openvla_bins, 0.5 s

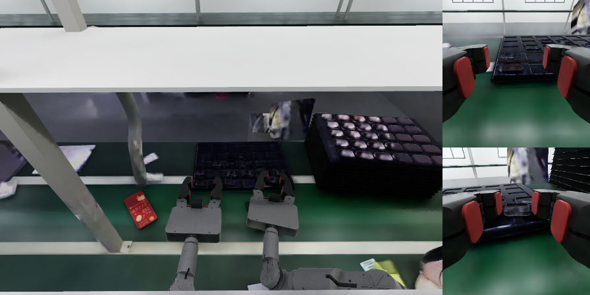R 240 135 968, 24 -51 83, 97 17 -17, 63. L -80 151 920, 4 -48 88, 100 6 -2, 106. Base. Camera 1529, -1 -74 -68

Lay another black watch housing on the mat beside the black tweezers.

125 130 128 127 127 128 26 128 128 128 128 128 128 254 128 128 128
